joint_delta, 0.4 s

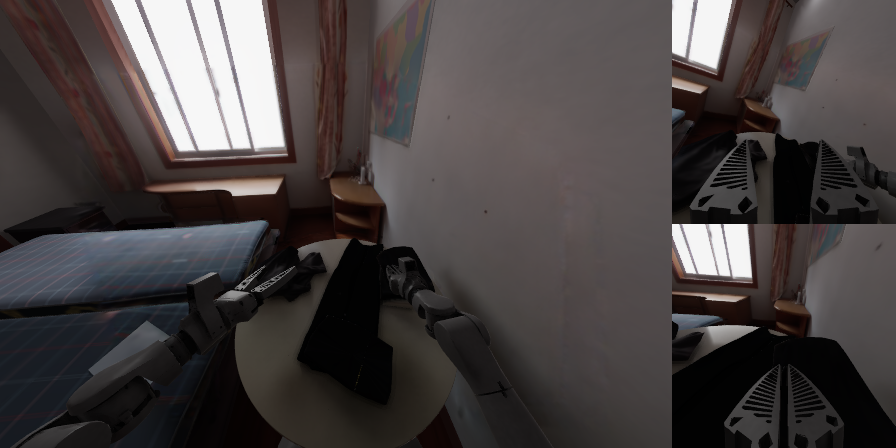R joints -65 -9 -7 -120 5 -41 -4, 610 -191 84, 89 7 -45, 11 -99 8, 9. L joints 99 15 -28 -144 -47 27 -25, 439 204 261, 87 -46 -14, -39 -84 37, 119. Base. Camera 49 25 668, 84 1 -54, 0 -100 -2

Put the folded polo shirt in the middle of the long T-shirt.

R502500504472501464501491 B500500500
